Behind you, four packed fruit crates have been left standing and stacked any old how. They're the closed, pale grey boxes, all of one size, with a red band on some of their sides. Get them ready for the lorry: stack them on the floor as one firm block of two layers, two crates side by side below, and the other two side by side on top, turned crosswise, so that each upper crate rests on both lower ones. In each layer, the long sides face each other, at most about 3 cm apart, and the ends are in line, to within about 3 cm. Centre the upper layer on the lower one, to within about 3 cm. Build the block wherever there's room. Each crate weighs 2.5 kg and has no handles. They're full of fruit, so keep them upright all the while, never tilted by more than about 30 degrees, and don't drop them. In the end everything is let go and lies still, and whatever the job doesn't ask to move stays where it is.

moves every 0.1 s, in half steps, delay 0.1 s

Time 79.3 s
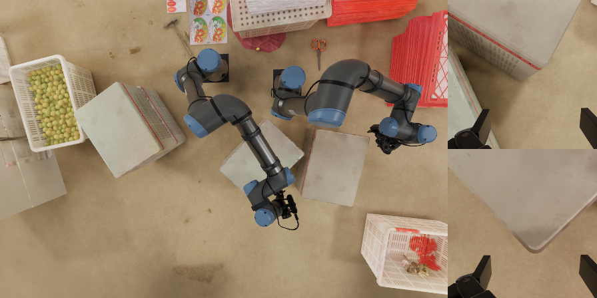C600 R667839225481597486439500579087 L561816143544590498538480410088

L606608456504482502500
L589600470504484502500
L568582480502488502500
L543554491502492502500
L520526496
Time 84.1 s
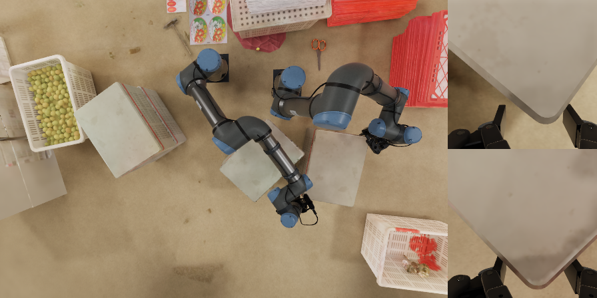C600 R663854223481597486439499579060 L583855139538592513552491415059

R500498498498500500493 L500498500500500500494
R500498498498500500494
R500498498498500500490 L502498500500500500494
R498500498500500502493 L502498500
R498500498500500502490 L502496500498500498494
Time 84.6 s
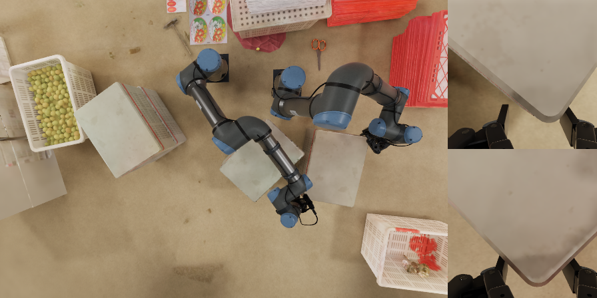C600 R664854223481597486439500579057 L583855139538592513551491415053

R498500498500500502490 L502498500500500498495
R498500498500500500487 L504496502500500498492
R500500500 L500500500500500500500
L500500500500500500504
R500500502500500500504 L500510504
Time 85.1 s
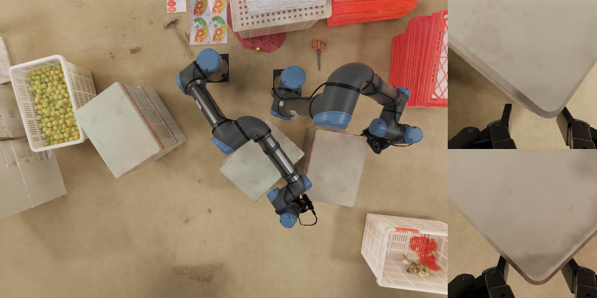C600 R664854223481597486439499579054 L582855138538592512551490415046

R500500502 L502508502
R502498502 L502508502
hold
hold
hold
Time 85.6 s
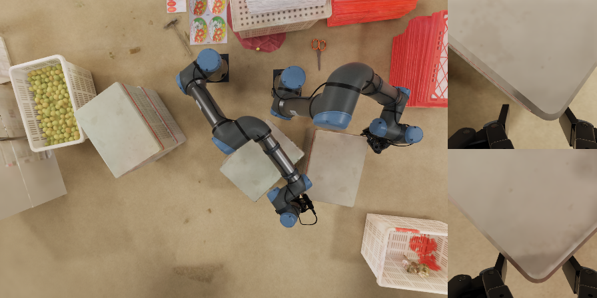C600 R664854223481597486439499579058 L582855139538592512551490415053

hold
R500500502500498500515 L500502500500498500522
R500500500498496502515 L500502500500496498522
R502502502498496502515 L503500494500496498521
R504504504 L507498489500498498508
R507506507 L511500487
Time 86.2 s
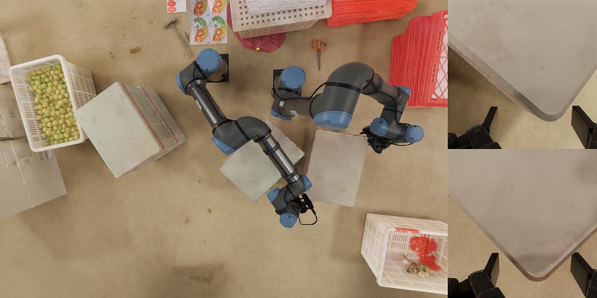C600 R664854224480597485437499578074 L583856138538591513553490416074

R507506505 L509500491
R500504500 L508500497
R496504496 L506500503
R491502495 L509500505
R491502493 L511498505
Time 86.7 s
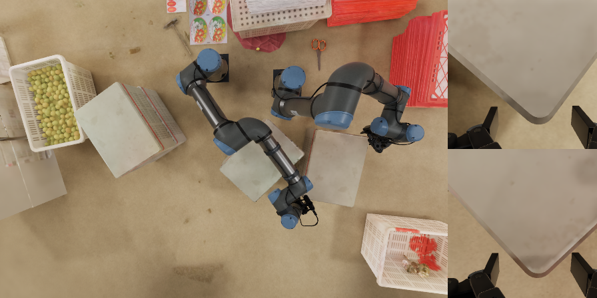C600 R664854224480597485437499578074 L584856137538591513553490416074

R493500495 L508496503
R496500496 L504498504
L504498504
L504496504
R500500500500500500495 L504494502500500500495
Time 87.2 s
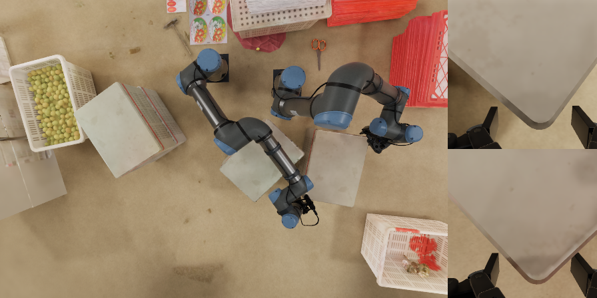C600 R664854223480597485437499578074 L585856138538591513553490416074

R500500500500500500495 L504494502500500500495
R500500500500500500492 L504494502500500500491
L504496502
R500498500500500500493 L504496502500500500493
L502494502
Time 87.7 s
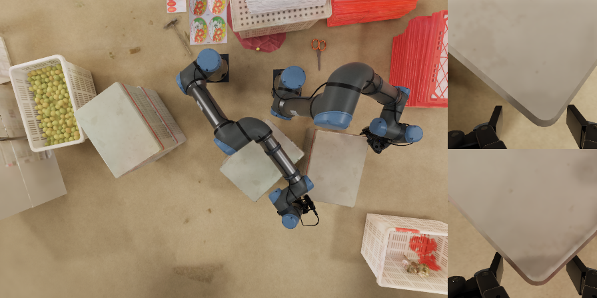C600 R664854223480597485437499578065 L585856138538591513552490415066

R500498500500500500493 L502494502500500500494
L502496502
R500500500500500500494 L504494500498498500494
L504494500
R500498500500500500494 L504494500498500498494
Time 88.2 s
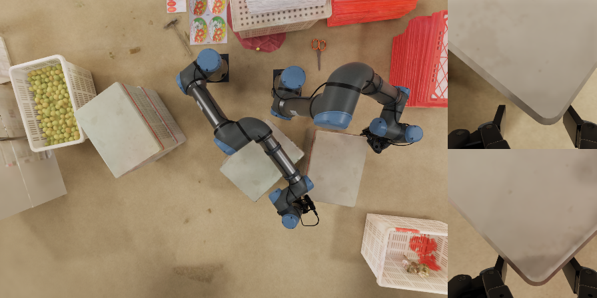C600 R664854223480597485437499578056 L585855138538592513553491416057

L504496502
R500498500502500500494 L504496502500500498494
R500500498500500500495 L504496502
R498500498500500500493 L502494502500498500493
R498500498498500500494 L502494502500498500494
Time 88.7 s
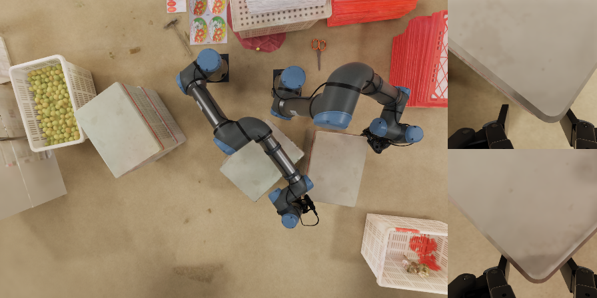C600 R664854223480597486437499578053 L584855138538592513552490415053

R498500498500500500491 L502494502500500500491
R498500498500500500491 L502494502500500500491
R498500498500500500460 L502494502500500500460
R498500498500500500460 L504494504500498500460
R498500498498502500460 L504494504500498500460
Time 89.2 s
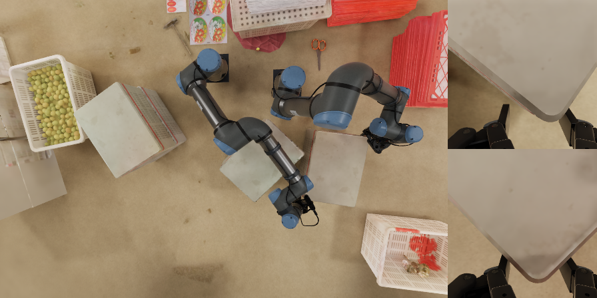C600 R664854223481597486437499578052 L584855138538592513552490415052

L504494502
R498500496 L506494501
R496500496 L506494501
R496500496 L506494503
R496500496 L506494503
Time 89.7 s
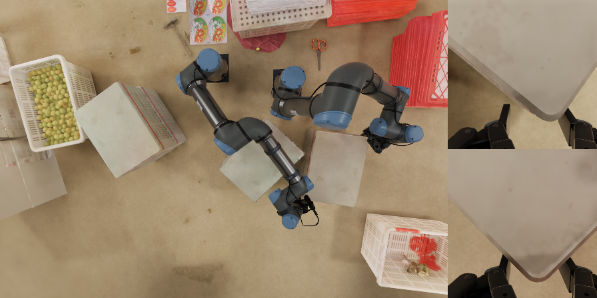C600 R664853224481597485438500578051 L584855137538592513552491415051

R496500496 L506494503
R493498495 L509492505
R493496493 L509490507
R493492493 L509486507
R493490493 L511482507
R493486493 L511478507
R495482493 L513472507
R495488493 L513476507
R495494493 L513476505
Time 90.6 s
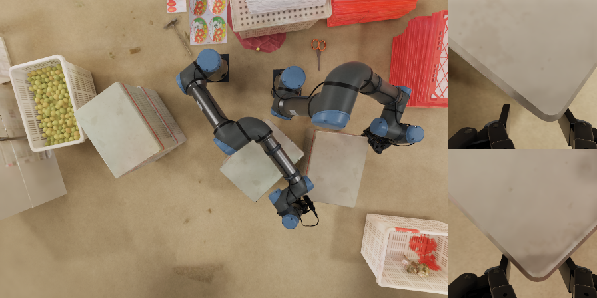C600 R664851224481597486438499578051 L584854138537592513552491415051

R495498493 L513480505
R495498493 L513482505
R495498493 L513484507
R495498493 L513484507
R495500493 L513484507
R495500494 L513484505
R495494493 L513480507
R493490491 L515476506
R495484489 L513470509500500496490
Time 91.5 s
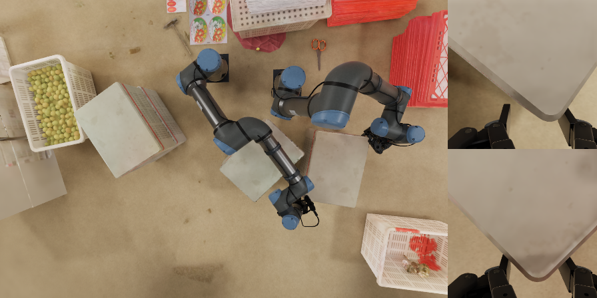C600 R664850223481597486438499578051 L584853138537592513552491415051

R496482486 L511466507
R502480480500504502490 L509466509500504496490
R505480473500508502490 L507466507500506498490
R510486467498510502490 L505468509500508498490
R506494467498512502490 L503472508500508498490
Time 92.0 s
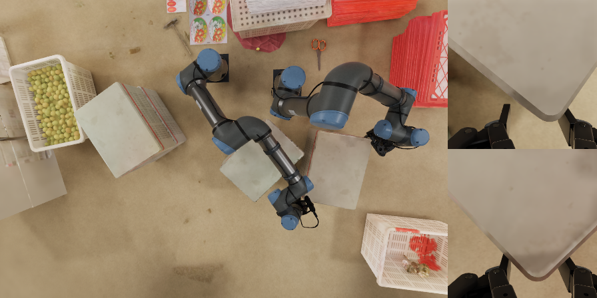C600 R666846220481597487440499580050 L582849138537592511548491413050

R508496465498512502490 L503476510500508496490
R508496463498512500490 L501478508500508496490
R508498465498510502490 L503478510500508496490
R506498465498510502490 L503478508500508498490
R501498474498508502490 L507480507
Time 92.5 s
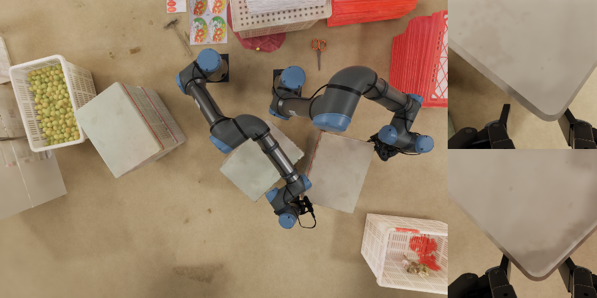C600 R670845214480597488447499585050 L580848138539592509542491409050

R501500474498508502490 L505480507500504498490
R503502472500510502490 L505482509500506496490
R508500463500512502490 L501480510500510496490
R501502474500508502490 L507482507498506496490
R499502474498508502490 L507480507498504498490
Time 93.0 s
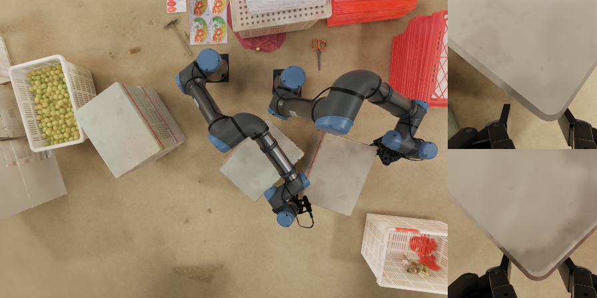C600 R672844209479597490453499588050 L578848139539592506535491407050

R501502472498508502490 L505482507498506498490
R506500463498510502490 L503482510500508498490
R504502461498510502490 L503482510500508496490
R502502462500510502490 L503482508500508496490
R499502460500512502490 L501482508498508496490
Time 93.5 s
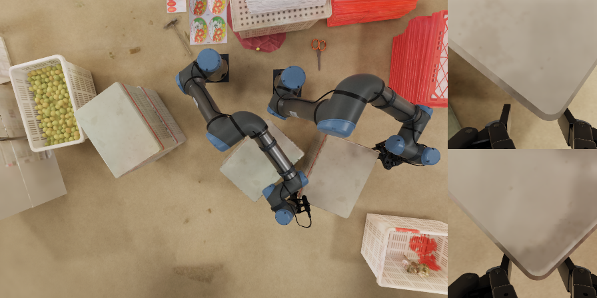C600 R674844203478597490458500591049 L575847139539592504529491405049

R497502472500508502490 L505482507498506496490
R491504471498506502490 L506482499
R486504469 L505484491500500498490
R485504459498506502490 L500484484500502498490
R485504459 L500490486
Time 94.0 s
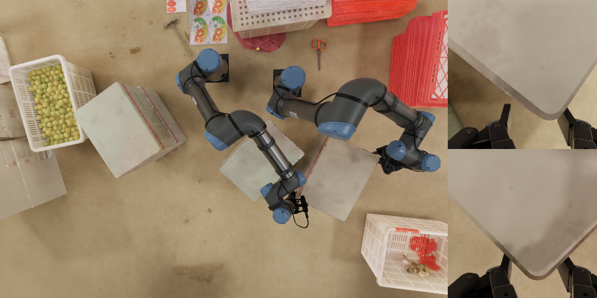C600 R675844198478597492462499593049 L573846137539592502525491404049

R481504460 L500490482
R478502462 L500490478
R474502463 L499490476
R476502463 L500490478
R476502463 L499490476
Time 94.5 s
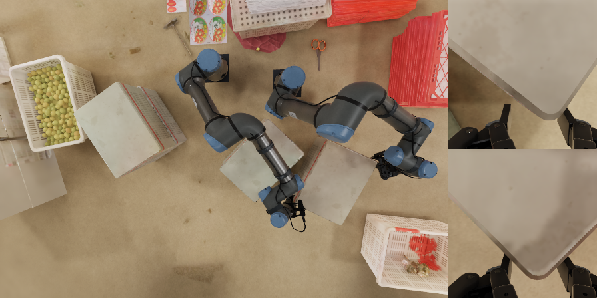C600 R672844191478597492463499593048 L570847132539592501524491403049

R476502463 L500488478
R474502463 L499490476
R474502465 L500490478
R478502462 L500490480
R478502462498504502490 L498490484500500496490
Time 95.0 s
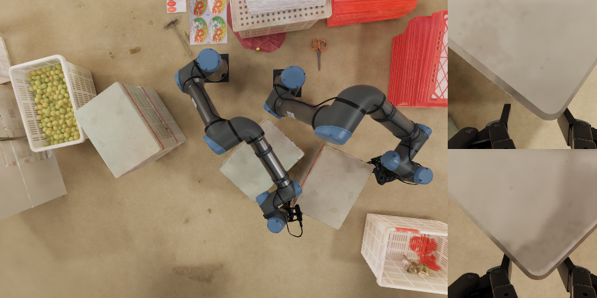C600 R669844184478597492463499593048 L566847125539592501524491403049

R479502460 L498488484
R478502462 L498488484500502496490
R484502462500506502490 L499488492500504498490
R486502461500508504490 L496490500500506498490
R492502461500512502490 L499488508500508498490
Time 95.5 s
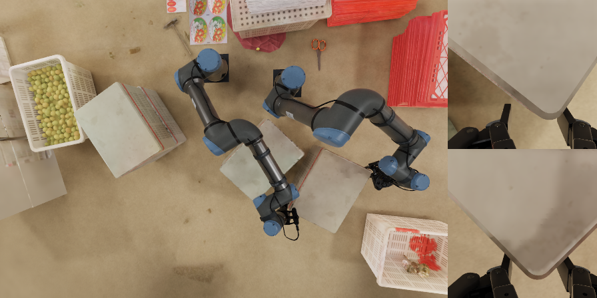C600 R667844177478597493467499594048 L562848122539592500521491403049

R490502465498510502490 L499482508498508496490
R492502465498510502490 L501480510498508496490
R490502467498510504490 L501482512498508496490
R492502463500512504490 L499480512500508496490
R490502463500512502490 L499480512498508498490
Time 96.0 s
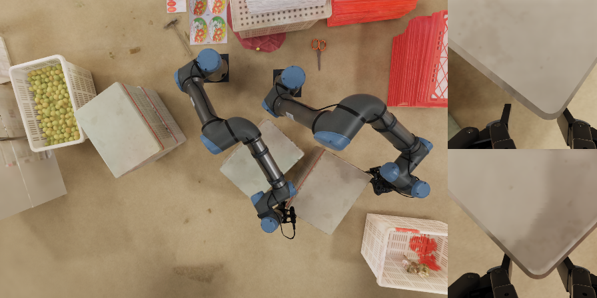C600 R667844171477597494474499596048 L559848123539592497513491401048

R490502461500512502490 L499478512498508498490
R490502463498512502490 L500480514498510498490
R492502469498510502490 L506480513500508496490
R492502469500510502490 L504480514500508496490
R490500467500510502490 L503480512498506496490
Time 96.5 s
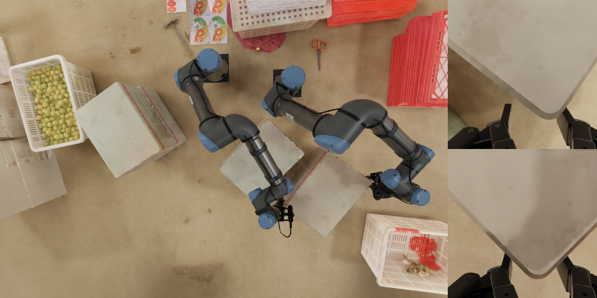C600 R668843165477597496481500598048 L556847125539592494505491401048

R488500465500512502490 L502480514498508496490
R487502475498508502490 L507480509
R487502477500508502490 L507480507498504498490
R485502478500506502490 L507480507498502498490
R485502474500508502490 L503480508498504498490
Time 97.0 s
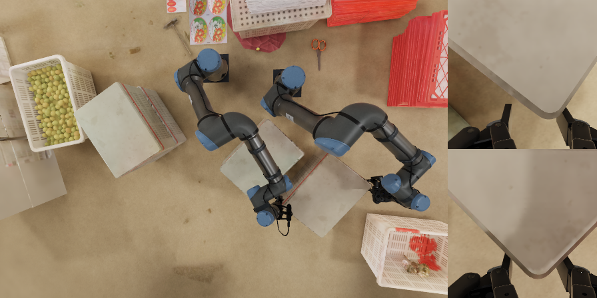C600 R667843159477597498488499599047 L553847127538592491499491400047

R485502478500506502490 L505480507498504496490
R485502478500506502490 L507480507
R486502483 L509482505
R485504488500504502490 L506482503498500496490
R481504488 L506484501
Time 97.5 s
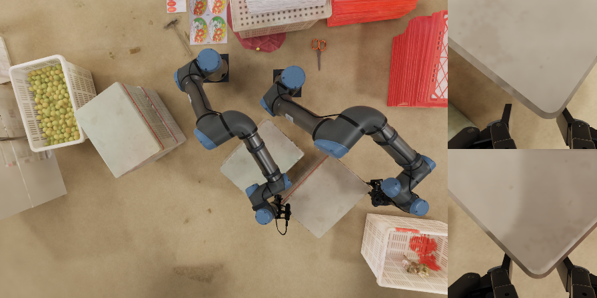C600 R667843156477597499491499600047 L552846128538592490497491400047

R479504488 L504484502
R481506488 L504482500
R481506490 L506484501
R481504490498502502490 L506482501
R483504490 L508484501498500498490
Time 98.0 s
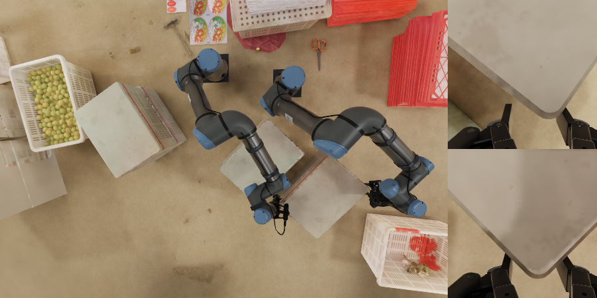C600 R665843155477597499491499600047 L550847128538592490496491401047

R483502490 L508482501
R483500490 L508482501
R483500492 L510484503
R483500490 L508484501
R483498490500502502490 L510484501
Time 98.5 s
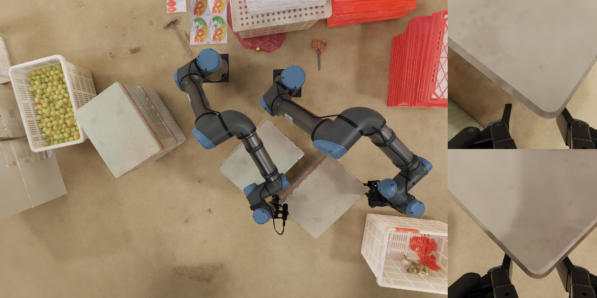C600 R664844154477597499492499600047 L548847127537592489495491401047

R483498490 L508482501
R483498490 L510484501
R483502492 L510482501
R485502492 L510484501
R485502492 L510484503
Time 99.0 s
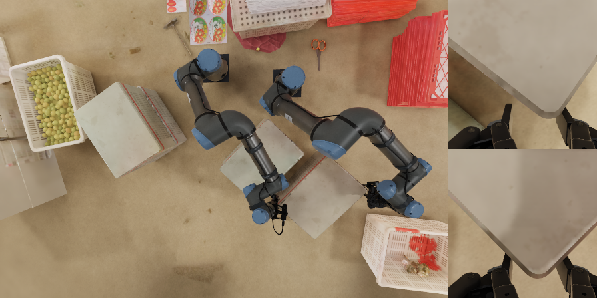C600 R663844154477597499492499600047 L547847127537592489495491401047

R485502492 L510484503500500496490
R485502492 L510484503
R487502493 L514482502
R487502493 L514482502
R489502495 L514482502
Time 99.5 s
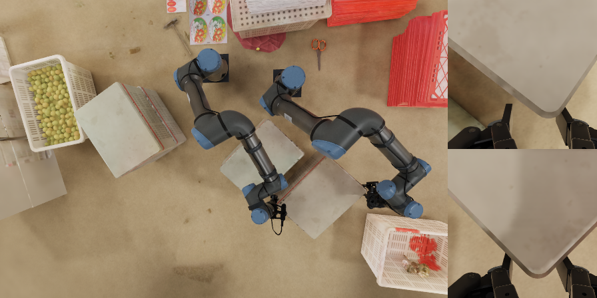C600 R662844153477597499493499600047 L546847127537592489494491401046

R489502495 L514482502
R489502495 L514482502
R489502495 L514482502
R489502495 L516482502
R488506497498504502490 L513486509
R488510499 L510490513
R486514502 L508494519498500496490
R488510501500502502490 L510494517
R490506499 L512490515
R490504499 L513488513
R490506501500502502490 L513488513498500496490
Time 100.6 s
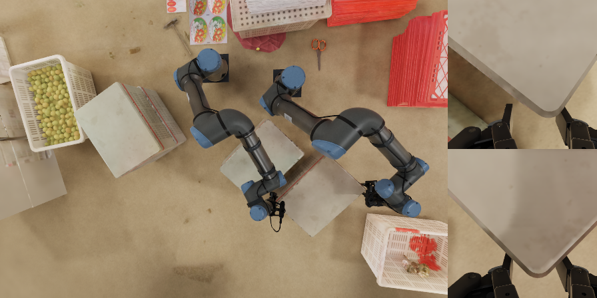C600 R661846154476597500495499600046 L545849130537592489493491401045

R488508501 L512490513
R490508501 L513490511
R490508501498502502490 L513490511
R490506499 L515490510
R490506499 L515488508
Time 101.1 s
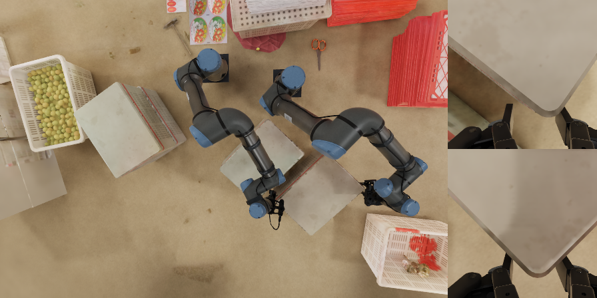C600 R661848155476597500496499600046 L544851132538592488492491401045

R490504497 L515490506498500498490
R492504497 L515490506
R492504497 L517490504
R492506497 L517488504
R492506497 L516490502
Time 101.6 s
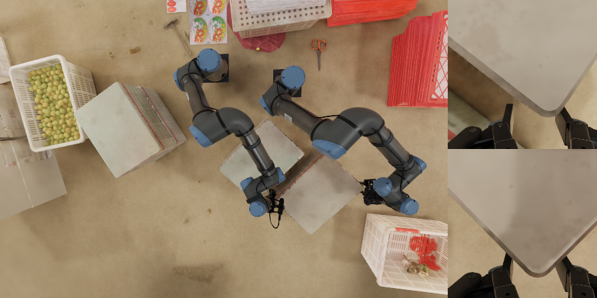C600 R661849155476597499496500600046 L544852133537592488491491401045

R490506497500502502490 L517492504
R490506497 L517490504
R490508497 L517492504
R490510497 L514492502
R490510497 L516494502
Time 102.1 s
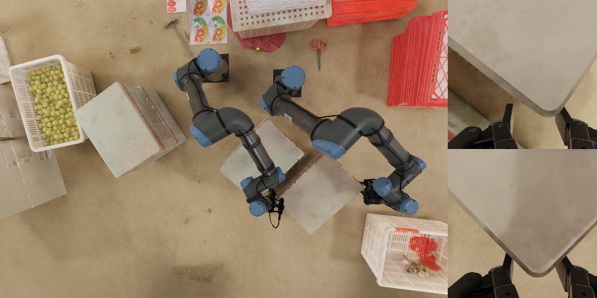C600 R661850155476597500496500600046 L544853133537592488491491401045

R490510497 L514496502
R490510497 L514496502
R490512497 L514496502
R490512497 L514496502
R490510497 L514496502
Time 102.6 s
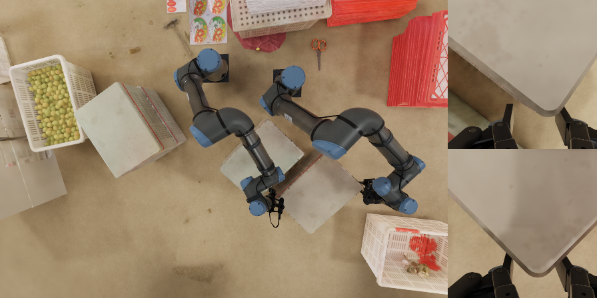C600 R661851155476597500496500600045 L544854133537592488491491401045

R490506497 L514494502
R490506497 L516492502
R490506497 L514492502
R490504497 L514492502
R490504497 L514490502
R490504497 L514490502
R490504497 L514490502
R490504497 L514490502
R490506497 L514492502
R490508497 L514494502
R489510495 L514496502
R490508497 L514496502
R490506497 L514494502
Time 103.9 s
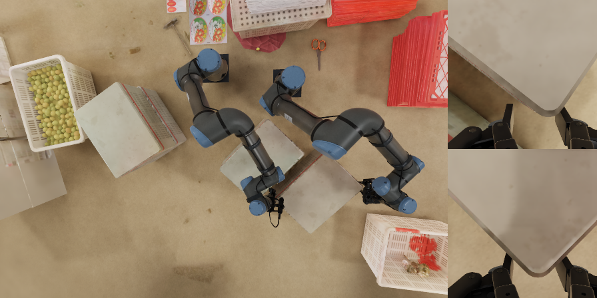C600 R661852155476597500496499600045 L544855133537592488491490401045

R490504497 L514492502
R490504497 L514492502
R490504497 L514494502
R490504497 L514494502
R490504497 L514492502
R490504497 L514492502
R490504497500502502514 L514492502500498498514
R490504497500502502514 L515492504500498498514
R490504497500502502514 L515480504500498498514
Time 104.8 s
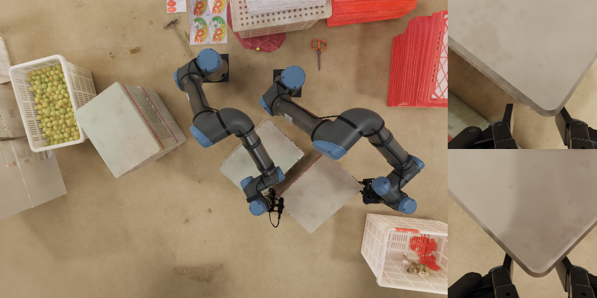C600 R661852155476597500497500600048 L544854133538592488491491401049

R490504497500500502511 L512470503498498498509
R498504500 L504470500
L504466498
L504464498
L504456498
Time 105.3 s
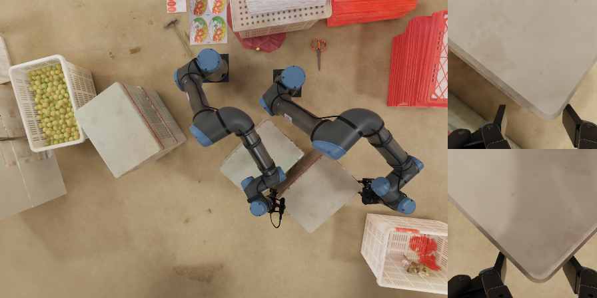C600 R660852155476597500497499600059 L546850133538592488491490401059

L502464498
L502466500
L502464500
L502458500
L502460500
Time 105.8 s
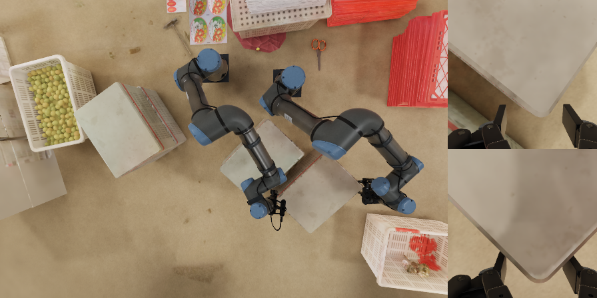C600 R660852155476597500497499600059 L546843133538592488492490401059

L502460498
L502460498
L502458498
R498502500 L502458500
L502466500
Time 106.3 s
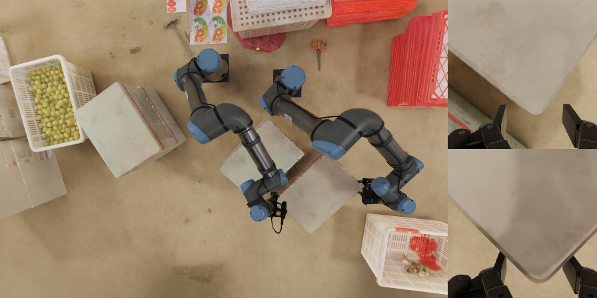C600 R660852155476597500497499600059 L546836133538592488492490401059

R496502498 L502478500
R494502499 L502488500
R490500499 L502492500
R488500497 L502492500
R486500498 L502494500
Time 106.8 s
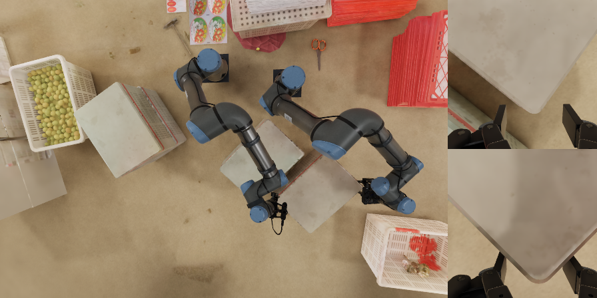C600 R659852155476597500497499600059 L546833133538592488492490401059

R485500496 L502496498
R485500496
R485500496
R485500496
R485498496
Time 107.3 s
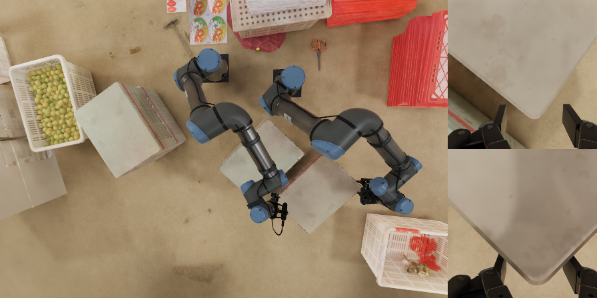C600 R657852155476597500497499600060 L546833133539591487492490401059

R485498496
R488498497
R488498497
R488498497
R485498496
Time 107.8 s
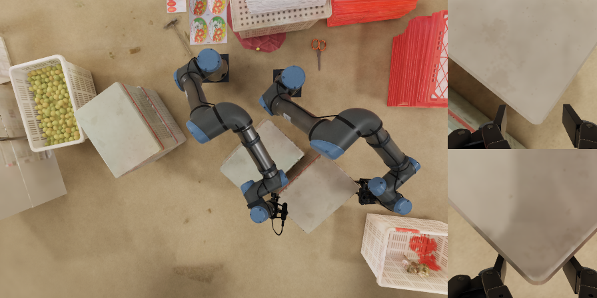C600 R656852154476597500497499600060 L546833133538591487492490401059

R487498495
R487498495
R488498497
R486498498
R486498498
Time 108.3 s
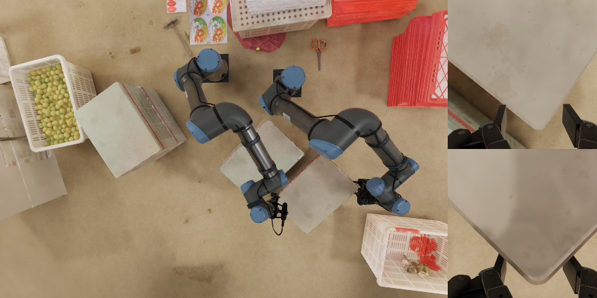C600 R654852154476597500497499600060 L546833133538591487492490401059

R487498495
R487498495
R487498495
R488498497
R487498495
